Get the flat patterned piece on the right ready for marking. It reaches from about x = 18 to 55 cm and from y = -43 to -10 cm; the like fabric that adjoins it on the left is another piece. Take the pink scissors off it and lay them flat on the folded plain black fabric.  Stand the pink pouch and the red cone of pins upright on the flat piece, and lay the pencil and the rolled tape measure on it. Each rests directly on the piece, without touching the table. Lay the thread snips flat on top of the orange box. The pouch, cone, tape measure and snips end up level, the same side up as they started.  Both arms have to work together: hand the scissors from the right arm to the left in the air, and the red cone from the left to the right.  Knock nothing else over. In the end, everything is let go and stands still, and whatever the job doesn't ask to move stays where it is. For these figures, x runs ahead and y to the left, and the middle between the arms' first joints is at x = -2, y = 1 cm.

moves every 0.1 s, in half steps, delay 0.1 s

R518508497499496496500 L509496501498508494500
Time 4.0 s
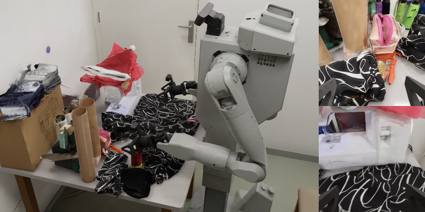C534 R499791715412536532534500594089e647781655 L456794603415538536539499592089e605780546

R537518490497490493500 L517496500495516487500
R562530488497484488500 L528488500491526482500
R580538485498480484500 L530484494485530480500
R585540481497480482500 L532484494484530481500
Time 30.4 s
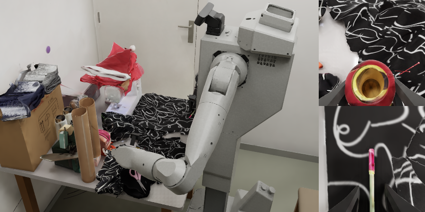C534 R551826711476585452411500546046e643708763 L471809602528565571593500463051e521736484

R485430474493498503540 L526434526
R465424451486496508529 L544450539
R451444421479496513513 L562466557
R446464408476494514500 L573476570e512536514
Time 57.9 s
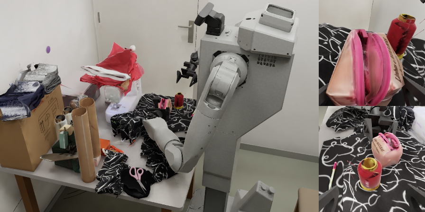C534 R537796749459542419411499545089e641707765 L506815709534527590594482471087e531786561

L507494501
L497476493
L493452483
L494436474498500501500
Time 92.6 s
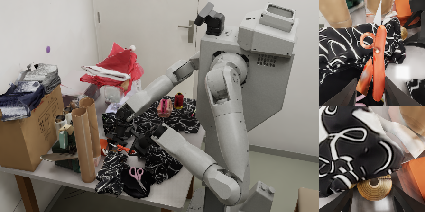C534 R438827619474583450411500546051e535754709 L463796587434572519528500596034e573765497

hold
R495500493
R490500487
R493498488
R499496492
R500500500
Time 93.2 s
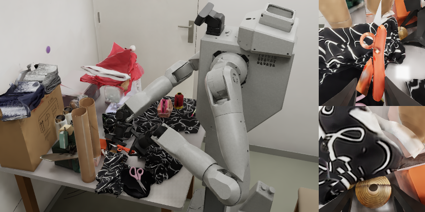C534 R437827617474583450411500546051e535754708 L463796587434572519528500596034e573765497

hold
R498500501500500500460
R500498500500500500460
R500500500500500500461
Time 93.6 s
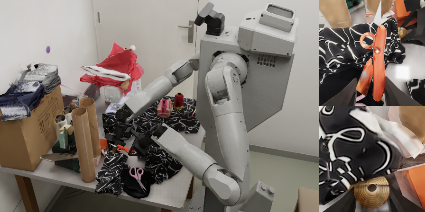C534 R437827617474583450411500546040e535754708 L463796587434572519528500596034e573765497

R500500500500500500461
R501500502500500500461
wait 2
R512498519
R526494539
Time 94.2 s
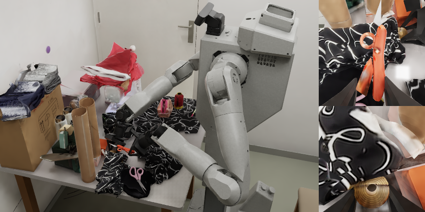C534 R438827617474583450411500545040e536754710 L463796587434572519528500596034e573765497

R533472539
R532456530
R535444512 Le494492490
R530436505 Le494492490
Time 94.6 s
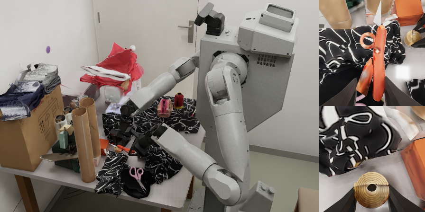C534 R445821623475583451411500545039e540753718 L463796587434572519528500596034e573764497

R539450517499502503490
R549464526499504503490
R558482541500508500490 L497504519
R565492545499508498490 L493506535
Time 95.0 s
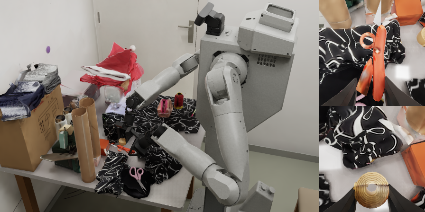C534 R452810626472582450412498547039e546751727 L463796588434572519528501596034e571765498

R574494539497506499490e560492558 L488508556
R575490541497506499490e559486560 L483510559
R574490550 L478510563500496500490
R573488557498506501490 L473508562
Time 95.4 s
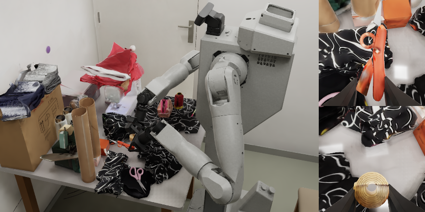C534 R467808633471582450413500549039e558750737 L461798599434573519528500596034e567772507

R577494562500506500490 L467510563502496499490
R587504562499506498490 L463510558501496497490e477548587
R587508562 L454512553499494496490e475546594
R586508563e579462557 L451514556500492496490
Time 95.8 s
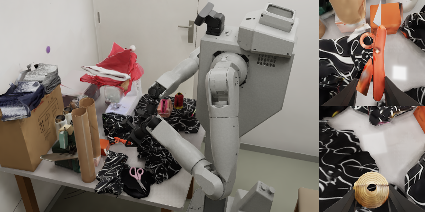C534 R482806644469581450414499552039e573746748 L455800610435574517525500597034e561781522

R581510567e575454554 L444514553500492496490
R577508568504502499490 L437514542500492496490
R569502569 L438514538500492496490
R574506567 L438514534500490494490e464518583
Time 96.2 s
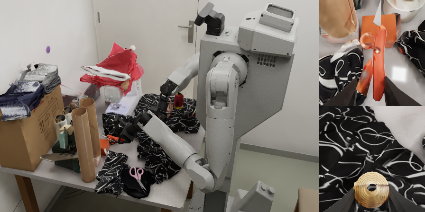C534 R497807656469581451415499552039e589739757 L443803619436576513520500598034e554787539

R579512567 L444518531499492492490e469516584
R584516565 L450522535501492491490
R582512564503502497490 L457526522500492494490
R579510563 L463528510497492493490
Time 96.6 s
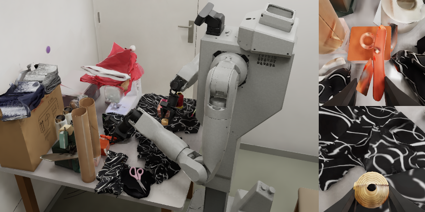C534 R511809668469582452415498553039e604730763 L434808626440580510516499599034e549789553

R580512565 L478530504497494493490
R583514568 L488528503500496494490
R587524571 L493520503500498496490
R589532572503502497490 L494516500500498496490
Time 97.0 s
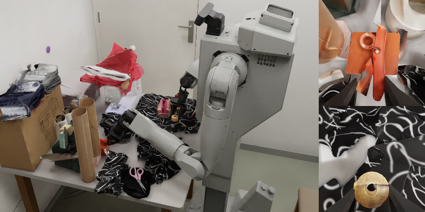C534 R526812680468582452415498553039e618720767 L430812625443582507512500599034e547789558

R573546557 L496510500
R551552542 L501506502
R525548520 L501504502
R511540506e505522491 L503504501
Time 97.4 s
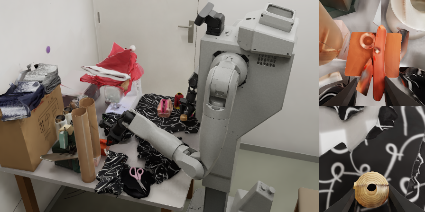C534 R537820689470583453415499553039e627715767 L430813625444583506512500599034e546789559

R502530499e503524492 Le507502512
R507526495 Le508502514
R513520495
R507508497
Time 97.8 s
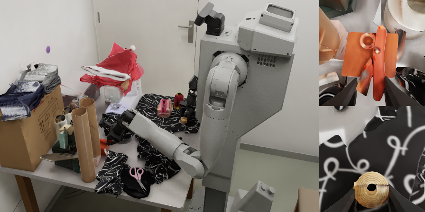C534 R537824689469583453415499553039e627717766 L430813627444583507512499599034e547789561

hold
hold
hold
hold
hold
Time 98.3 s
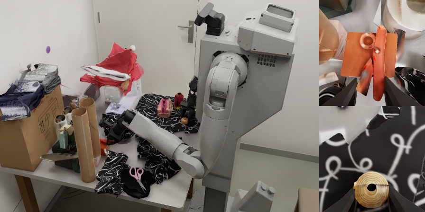C534 R538825689470583453415499553039e627718766 L430813626444583507512500599034e547790561

hold
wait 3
R500500500500500500522 L499500498500500500518
R500500500500498500522 L500500500500500500518
R500500500500500500521 L500500500500500500517
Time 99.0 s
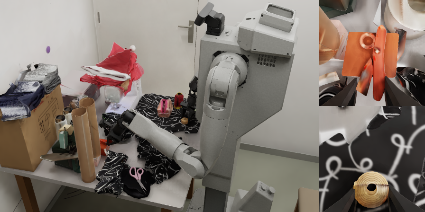C534 R538825689470583453415499553055e627718766 L430813626444583507512500599047e547790561

R500500500500500500505 L500500500500500500505
hold
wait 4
R501476504 L521488498499502503500
R503452507 L543478495500502504500
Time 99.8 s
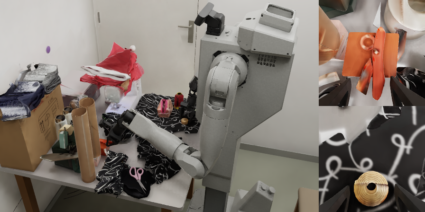C534 R538824689470583453415499553059e628716766 L430813626444582507512500599050e549790559

R516428517 L561468486501504508500
R515414533 L567466479501506508500
R525418542 L565462469499508509500e566498456
R535428544 L565460469501510508500e563496453
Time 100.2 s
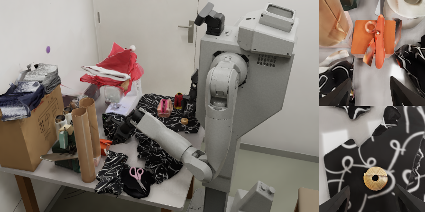C534 R542810692470583452415500552059e635706767 L442806622439579509516501599050e558790553

R533444540 L569460472503510507500
R526454533 L569460468501508508500
R512474519 L558464468501508508500
R502488506 L549470476500508506500
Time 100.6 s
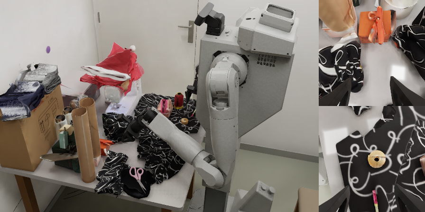C534 R548801699470583453415500553059e642695766 L455798617436575515522499597050e568788543

R497496499 L526484485e526492479
R497496499 L509494494e515500500
hold
L501498504
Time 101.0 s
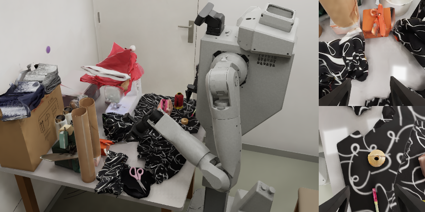C534 R548801699470583453415499553059e643694766 L459796615435574516524501597050e572787538

hold
hold
hold
hold
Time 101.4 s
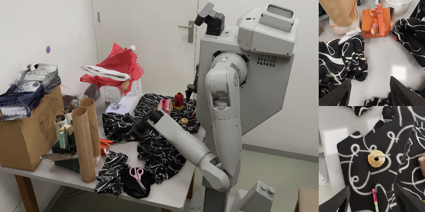C534 R547801699470583453415500553059e643694766 L459796615435574516524501597050e572787539

hold
hold
hold
hold
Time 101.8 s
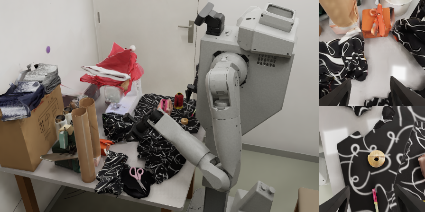C534 R547801699470583453415499553059e643694766 L459796615435574516524501597050e572787539

hold
hold
hold
hold
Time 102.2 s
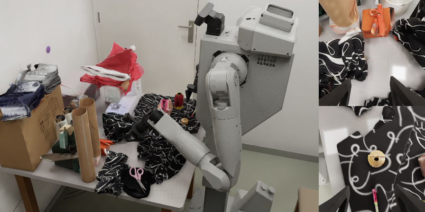C534 R547801699470583453415499553059e643694766 L459796615435574516524501597050e572787539

done
